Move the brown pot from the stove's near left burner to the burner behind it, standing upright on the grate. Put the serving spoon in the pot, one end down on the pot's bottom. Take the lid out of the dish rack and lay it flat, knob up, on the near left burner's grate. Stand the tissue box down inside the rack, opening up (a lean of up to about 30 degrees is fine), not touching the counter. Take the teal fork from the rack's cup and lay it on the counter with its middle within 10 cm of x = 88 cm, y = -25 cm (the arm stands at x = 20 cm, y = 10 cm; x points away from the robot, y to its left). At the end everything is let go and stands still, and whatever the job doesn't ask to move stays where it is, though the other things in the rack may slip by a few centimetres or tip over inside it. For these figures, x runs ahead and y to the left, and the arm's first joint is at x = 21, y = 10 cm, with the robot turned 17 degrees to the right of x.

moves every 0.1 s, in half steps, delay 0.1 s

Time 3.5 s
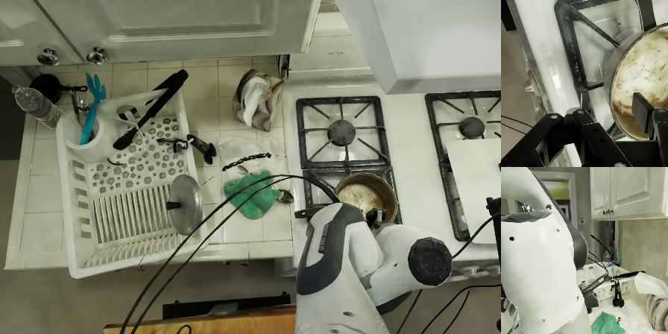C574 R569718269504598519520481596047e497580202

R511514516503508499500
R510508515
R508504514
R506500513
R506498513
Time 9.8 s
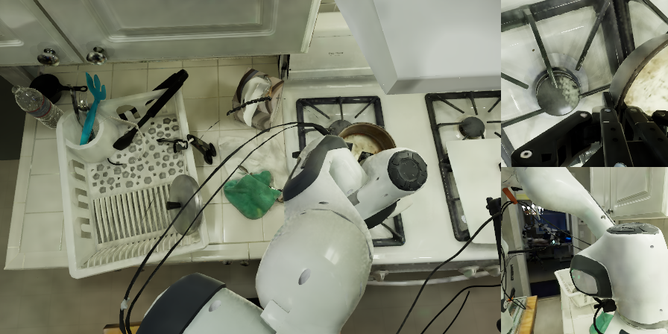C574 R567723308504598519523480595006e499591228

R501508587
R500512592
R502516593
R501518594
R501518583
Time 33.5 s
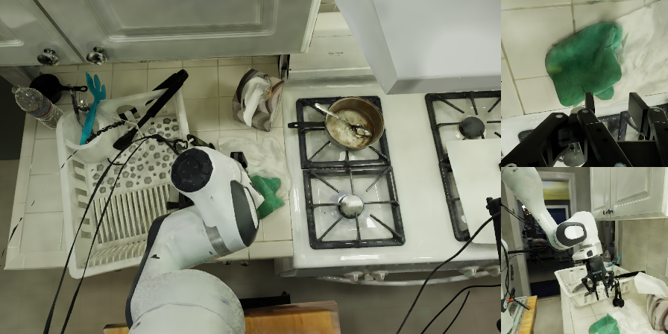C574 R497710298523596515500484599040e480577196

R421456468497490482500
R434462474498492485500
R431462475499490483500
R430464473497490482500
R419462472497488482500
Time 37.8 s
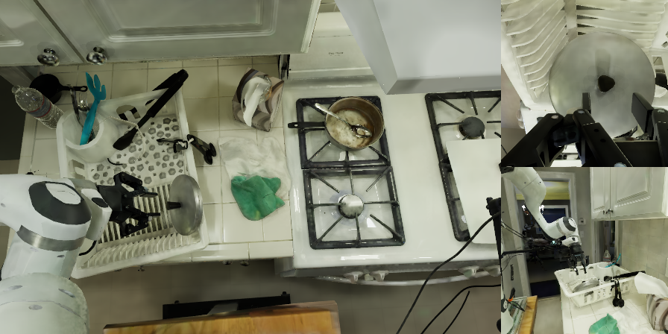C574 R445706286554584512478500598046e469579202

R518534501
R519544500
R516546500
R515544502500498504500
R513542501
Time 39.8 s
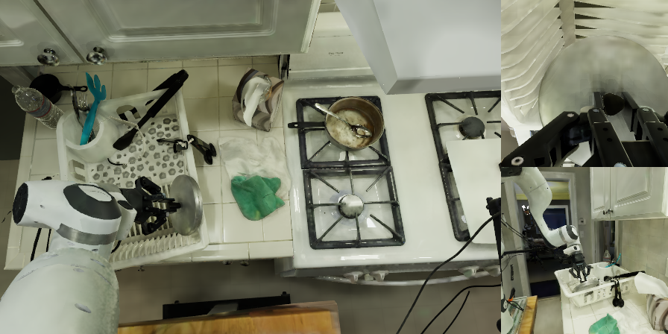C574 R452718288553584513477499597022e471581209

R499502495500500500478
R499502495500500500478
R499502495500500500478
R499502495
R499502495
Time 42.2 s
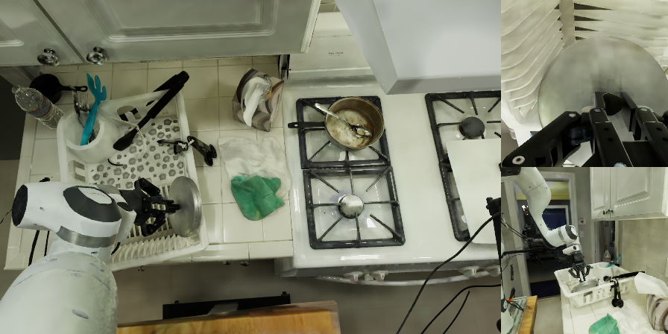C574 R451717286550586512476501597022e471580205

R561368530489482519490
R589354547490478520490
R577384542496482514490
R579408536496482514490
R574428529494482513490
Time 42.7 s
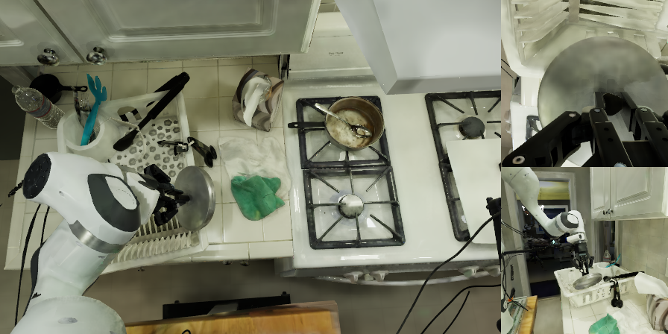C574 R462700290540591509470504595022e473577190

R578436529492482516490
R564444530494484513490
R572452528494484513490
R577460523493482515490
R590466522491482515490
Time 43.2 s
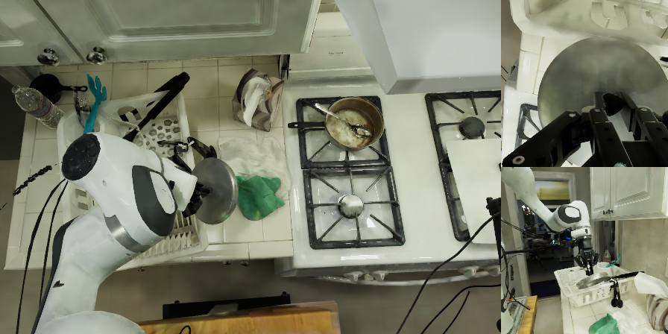C574 R474695292531595506463506593022e475577185

R574468521494484513490
R577476519494484513490
R579484516493482515490
R589490515492480516490
R577488516494484513490
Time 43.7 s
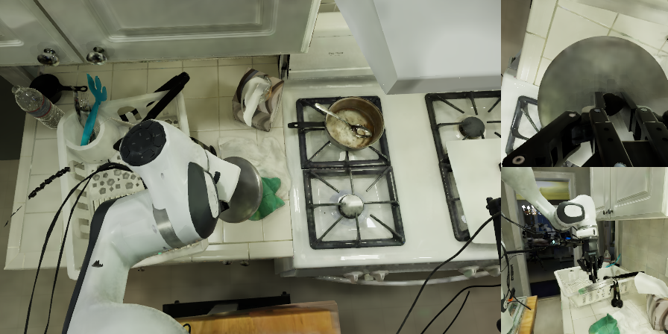C574 R487695293523597503458507590022e478577185

R580494518494484513490
R580502518493482515490
R589508519492482516490
R576504521493484512490
R583504525493484512490
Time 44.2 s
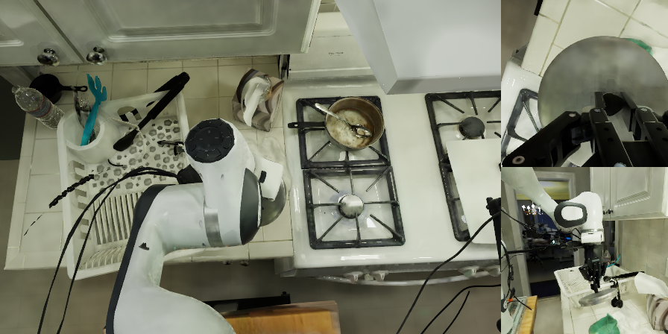C574 R501698291514599499451507587022e481577187

R587502527492482514490
R597504529492482516490
R585500530494484513490
R590502529493484512490
R590504529492484514490
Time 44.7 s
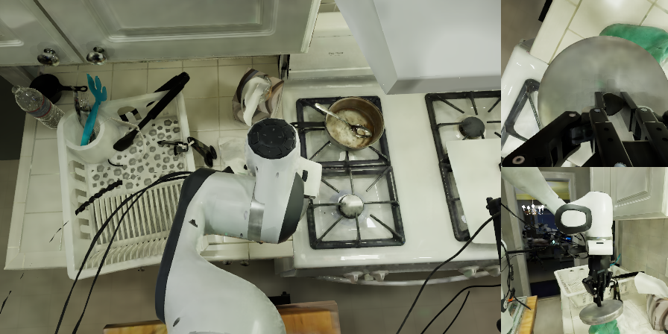C574 R515703290505600495445507583022e485577194

R600506528490482517490
R586502524492484514490
R591502523489484514490
R594504522489482514490
R601506522490482517490
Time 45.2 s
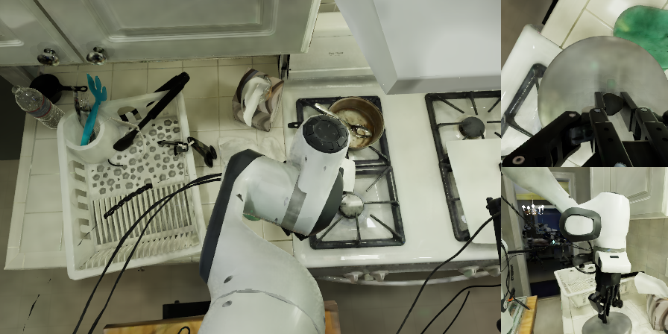C574 R528707290497600491440506580022e489579203

R586500524492484514490
R591504523491484515490
R594504522490482517490
R603508523489480519490
R589502524492484516490
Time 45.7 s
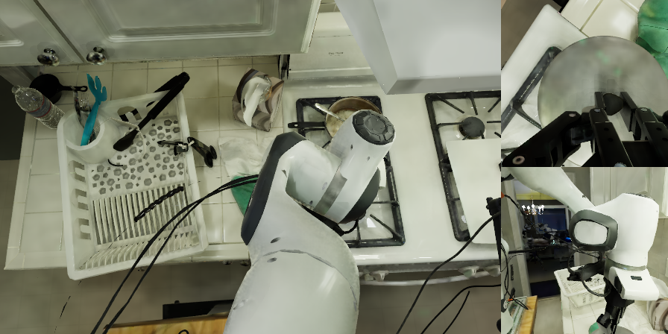C574 R542711289490598485435505576022e495583213

R591508523492484516490
R594512522491484518490
R599514523491482518490
R603524523491482518490
R600530524494484517490
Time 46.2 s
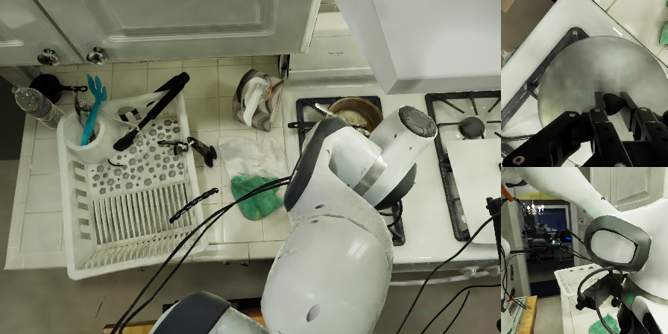C574 R556716289483596479430504571022e502590224

R589530524495486516490
R576530525497488512490
R562524526498488511490
R550516526499490509490
R542508523499490509490
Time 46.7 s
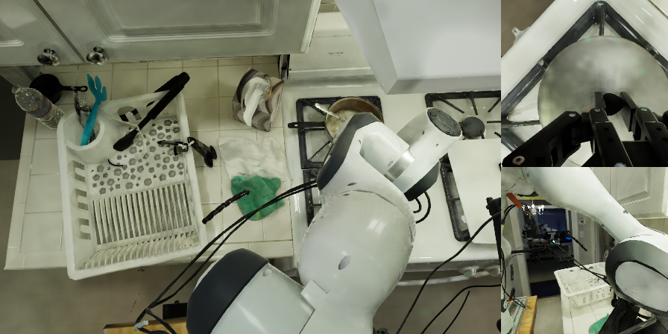C574 R566724290480595475428503569022e509598232

R536502522500492507490
R532498520502492508490
R529492518502492508490
R523494516502492508490
R521498515503492507490
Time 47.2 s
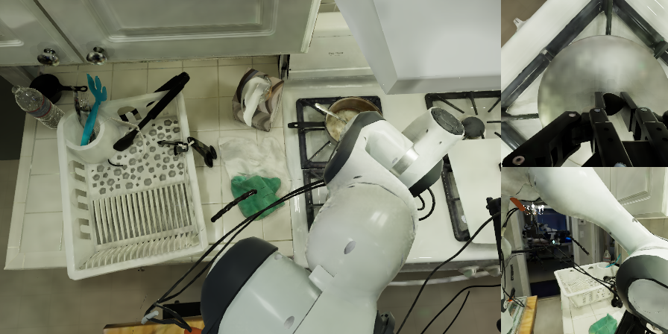C574 R569728290479594474427503568022e512602235

R519504514503494507490
R519502514503494507490
R518502513503494507490
R517498515503494507490
R517498515504494505490
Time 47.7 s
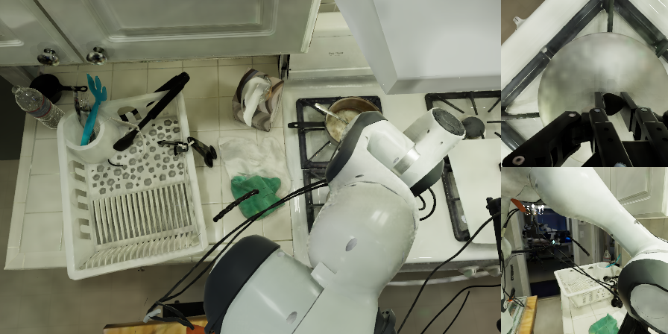C574 R570729291478594474427502568022e512603236

R517498515502494504490
R517498515502494504490
R517498515502494504490
R513498513502496504528
R508498510502496504528
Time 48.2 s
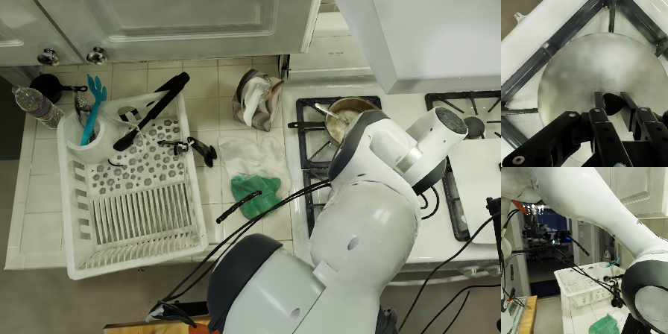C574 R572729292478594474425501567022e513604236

R504496505502498501528
R499494502500500500520
R495490501500500500511
R494488499
R495490497
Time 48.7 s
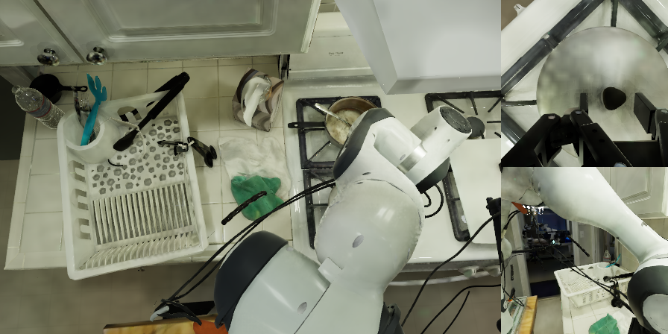C574 R573730293477594474425500566050e515606237

R496492495
R496492495
R496492495
R496492495
R496496495
R496498495
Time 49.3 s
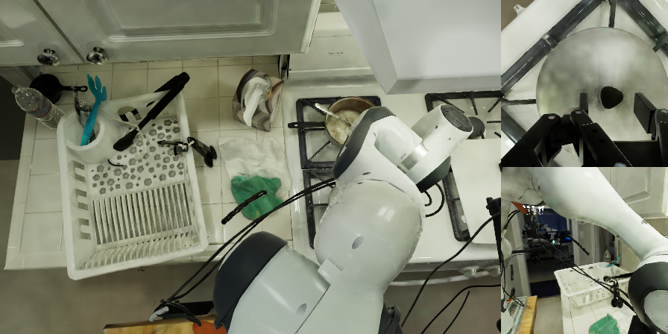C574 R573729293477594475425499566050e515605237

R496502495
R496502495
hold
hold
hold
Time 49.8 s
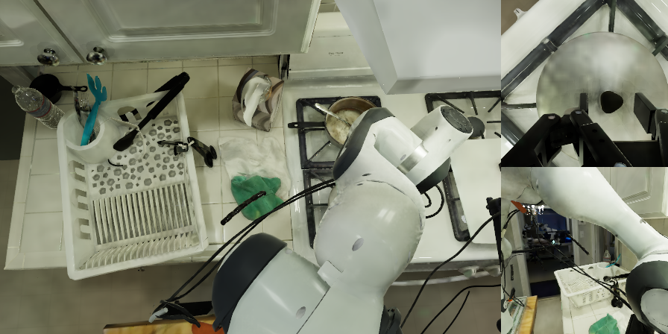C574 R572728292476594474425499566050e514605236

R503500502
R503502502
R503502502
R504502500
R504502500
R504502500
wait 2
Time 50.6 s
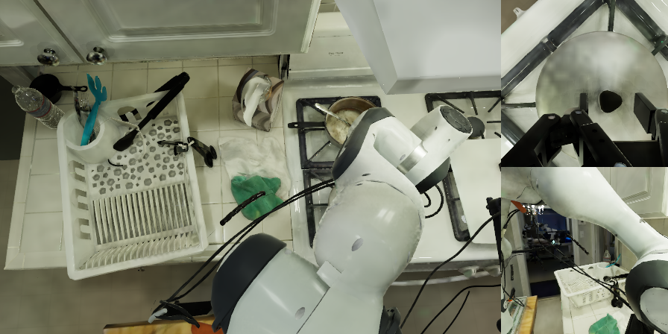C574 R572728292477594475425499566050e514604236

R505478503
R508456507
R493426526508496495500
R477404545512492491500
R453418558520488486500
R433442560527484483500
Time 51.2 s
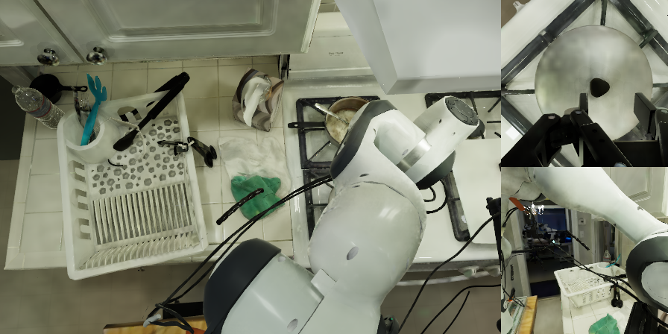C574 R571718299481596480423498564050e510600233

R430472549525484482500
R425490543527484483500
R425496543528484482500
R434496539525486482500
R432492543527484483500
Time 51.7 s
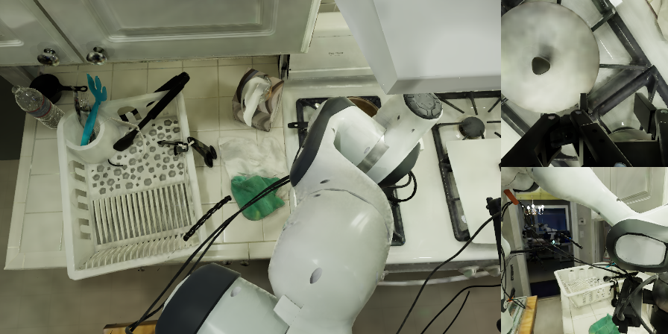C574 R560715310493600496418496557050e502593228

R430490546528484482500
R435488545527484483500
R434488547528484482500
R432486550528484482500
R438486549528486482500
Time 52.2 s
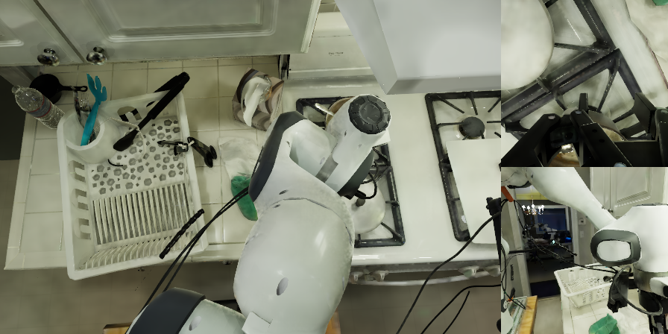C574 R546714322504599516412496548050e496588224

R436486552528486482500
R434484554528488482500
R439484554527488483500
R437482558528488484500
R438480560529488483500
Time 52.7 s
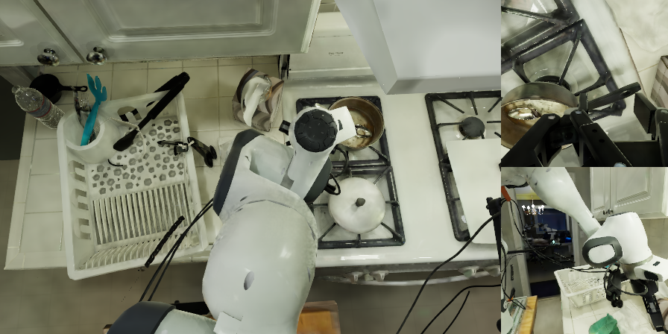C574 R534712332513593535409497541050e491587224

R440480560528490484500
R441482562528492484500
R449484560527494486500
R457490558525494485500
R468496553520494486500
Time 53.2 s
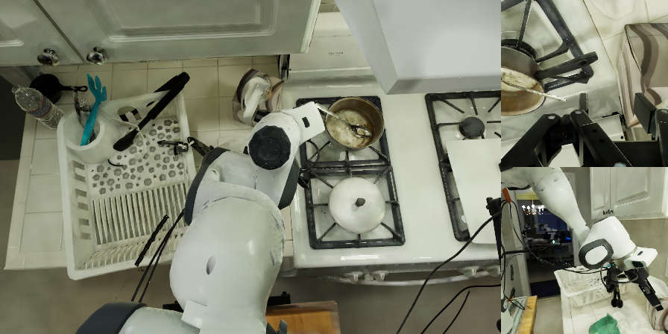C574 R522707342518583552407497537050e486588225

R476500546516496489506
R484500542513498489506
R492500537510498492505
R496502533507500492500
R499502532507500492500
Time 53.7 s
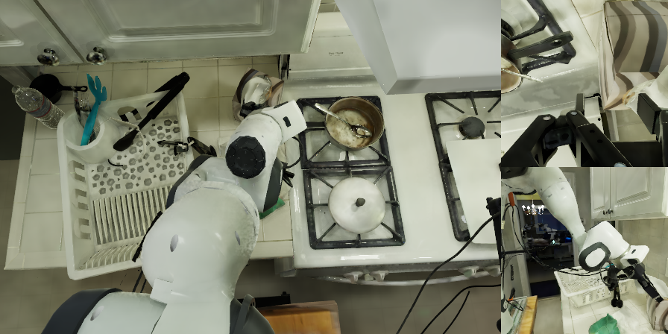C574 R515705348521576562406498534056e479590229

R499502532507500492500
R498504534507500492500
R498504534506500494500
R503506530504500493500
R507506527
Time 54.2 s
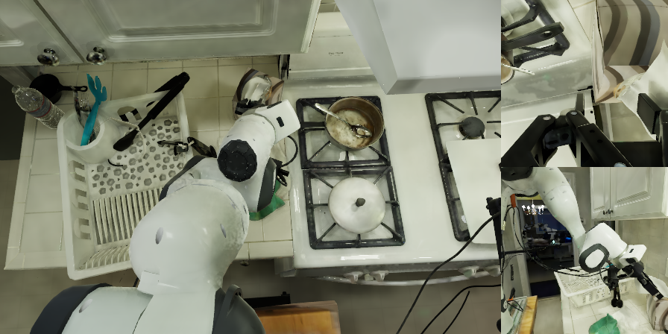C574 R513704350522573565406498534056e477591231

R510506525
R512506523
R512506523
R510506522
R509508520
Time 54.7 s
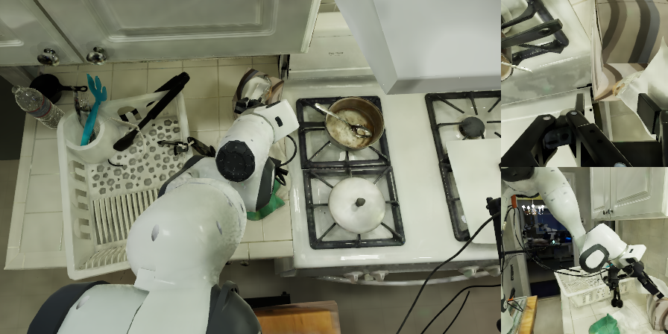C574 R513703351523572566406498534056e476592232

R505508515
R505506508
R503502502
hold
R500496496
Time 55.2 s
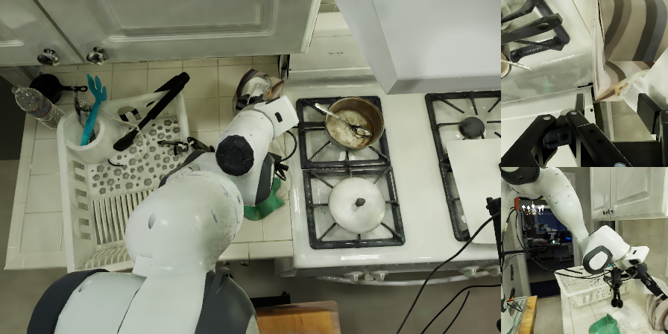C574 R514705353524572566406500534056e475594234

R499496495
R499496495
R499498495
R499498495
R499498495
R499498495
R499498495
R501510505
R504522516
R511540532
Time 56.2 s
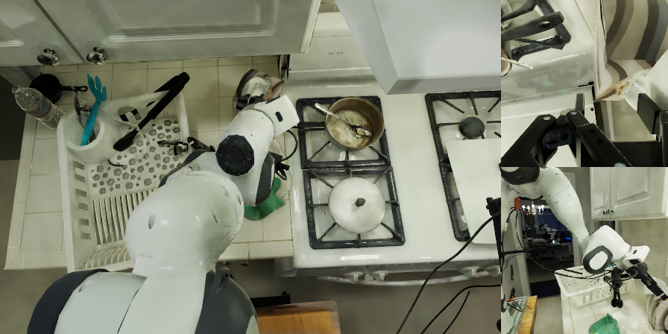C574 R514705353524572566406501534056e475594235

R514550546
R517558553499502502500
R515550549
R511548547
R507542542
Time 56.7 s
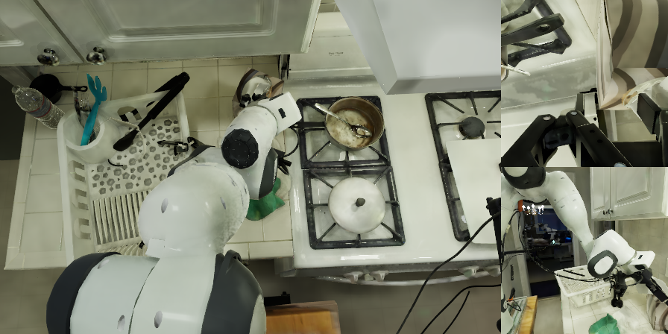C574 R517710357524572565406501534056e477597239

R507540539
R504538535
R505536534
R505534531
R503534530
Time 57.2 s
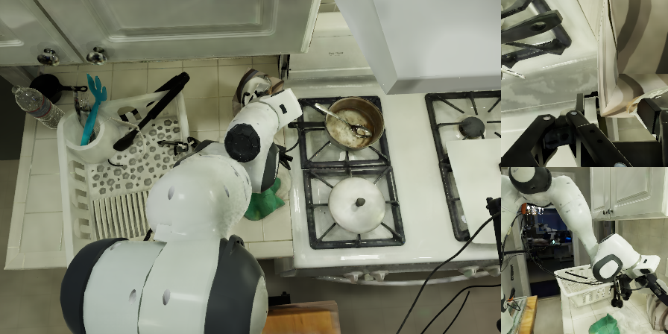C574 R518714361525572565406501534056e477601243

R503534530
R501532526
R501528522
R499524518
R498522515
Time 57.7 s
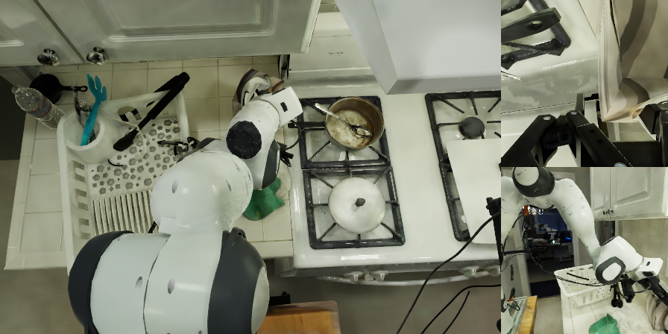C574 R519715363525572565406502534056e478604245

R498520515502500504460
R499520513502502504460
R500518512502502504460
R501512510502502501460
R498506508502500501466
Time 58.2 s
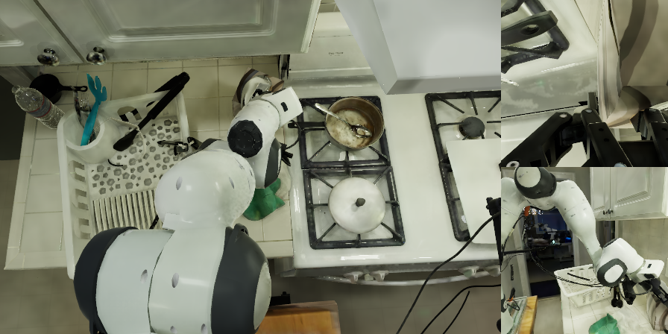C574 R519718364524573564406500535025e478605247

R497500505502500501475
R499496502502500501484
R498494499502500501487
R499494497503500499487
R499494497503500499487
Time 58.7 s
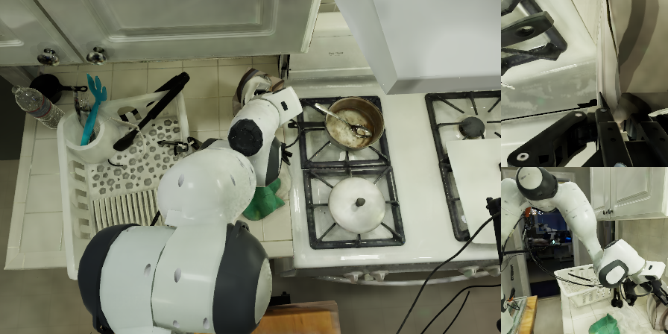C574 R518719365524573565406500535013e479606248

R499496497
R500498496
R500500496
R499500495
R499500495
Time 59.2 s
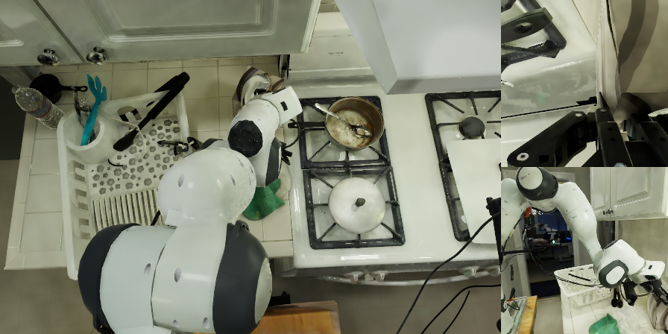C574 R518718366524572565406499535013e479606248

R500500496
hold
hold
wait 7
R516490489497502501490
R532482478496506502490
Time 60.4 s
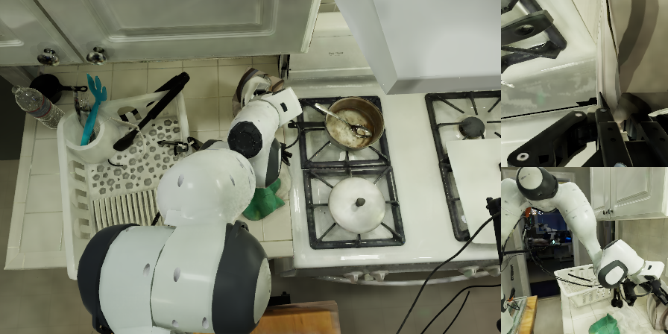C574 R518718365524572565406500535013e478605247

R549458457495512501490
R560438440493518503490
R520412433493522503490
R473402432495524501490
R443422447495516504490
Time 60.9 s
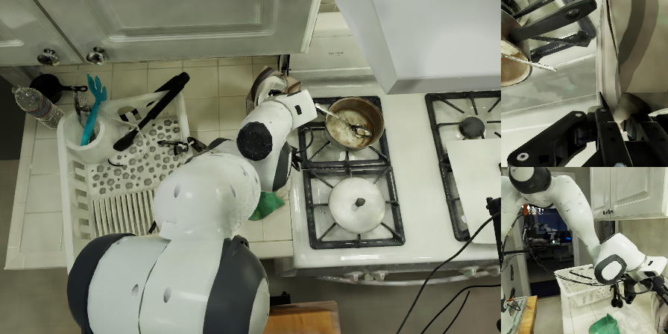C574 R528709359532571563410501544013e476601242

R412434456498514503490
R428456465496510502490
R432450466498514499490
R449460476498510499490
R435442477501514498490
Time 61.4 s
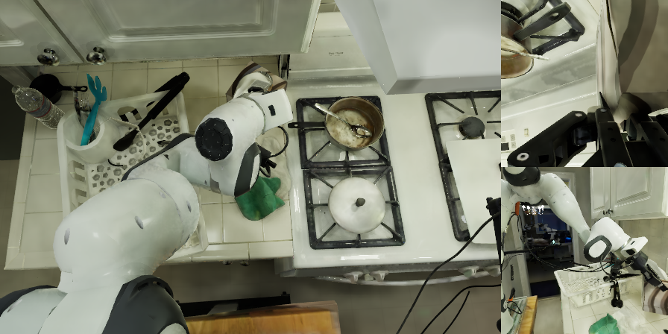C574 R514695352537571560415499553013e455594228

R419430476503518495490
R402416468504524493490
R384408464506526490490
R393418461507524488490
R412428456508522486490
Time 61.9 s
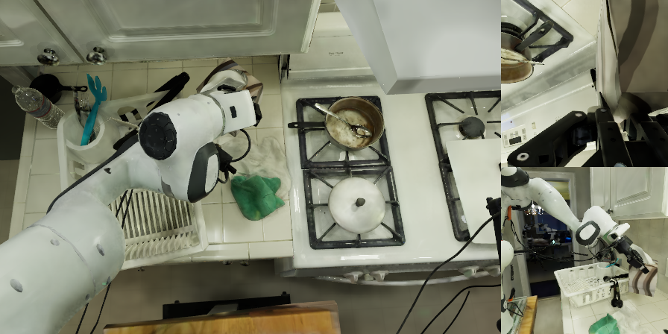C574 R495683344541573555422496563013e436596212

R433438452508522486490
R464454464507518485490
R466462460506518487490
R461470453506518490490
R451472442504518493490
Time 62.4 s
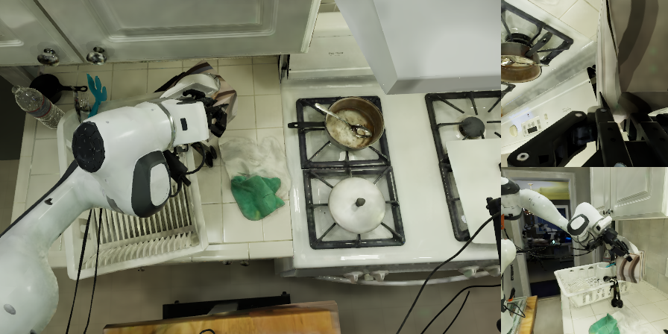C574 R484677336548570553429496570013e421604196

R456474452504514493490
R452476448504512493490
R454482441504514493490
R450484432506516494490
R461484446506512494490
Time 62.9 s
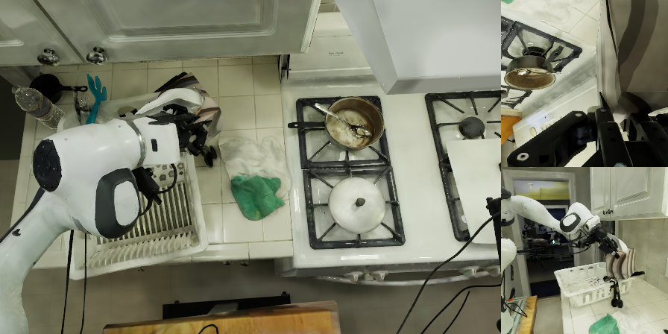C574 R475676325551570549435494576013e414610183

R458484442506512494490
R456484438506514494490
R451486430505516496490
R460484447506512494490
R457484443506512494490
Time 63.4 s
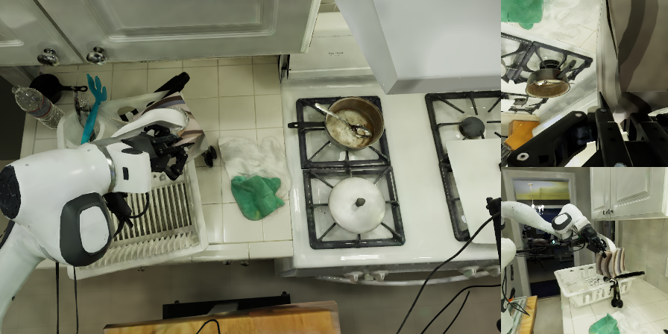C574 R466676313554570546442492581013e412617168

R456484438506514494490
R451484430505516496490
R458484446506512494490
R455482442508512495490
R456484438508512495490
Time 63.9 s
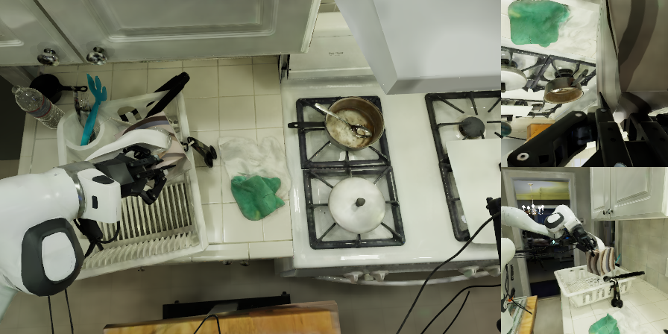C574 R458676301556571543448490585013e413624155

R451484430507516497490
R461484446505512496490
R457484443506512494490
R455486440506514494490
R450486432508516495490
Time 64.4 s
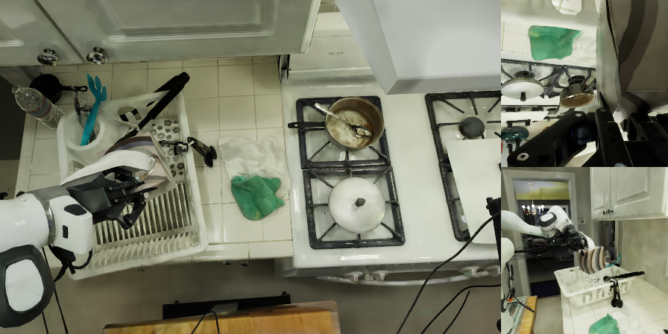C574 R449676288558571539456487589013e416631143

R458484446506512494490
R454494449506512494490
R452506448506514494490
R452514448506516494490
R451536454506514494490
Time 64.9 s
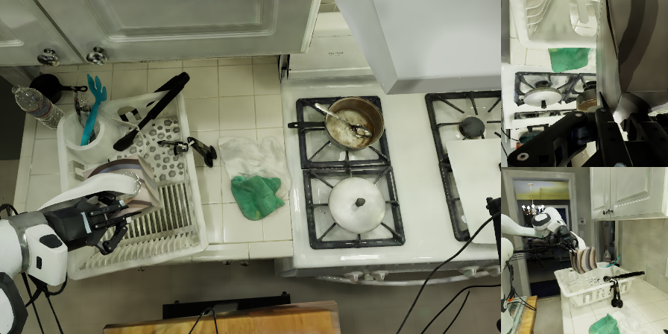C574 R441678277559572536464485592013e420636134

R454556460506514494490e506528483
R463556473506512494490e501522491
R471566482506510494490
R475576492505510496490
R479566496502508497490
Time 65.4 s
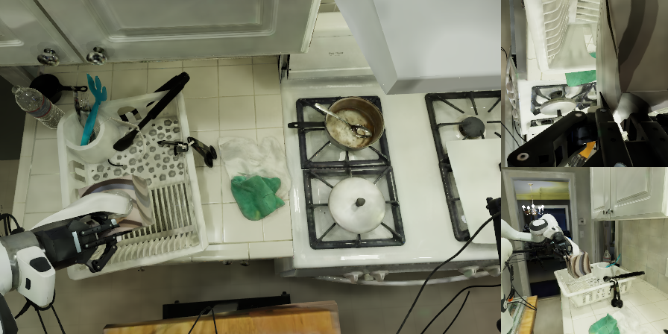C574 R435689270562571533470482594013e423638131

R481570500502506497490
R481568505504506498490
R480566509505504496490
R483560513505504496490e479510520
R486552515505504496490e479508523
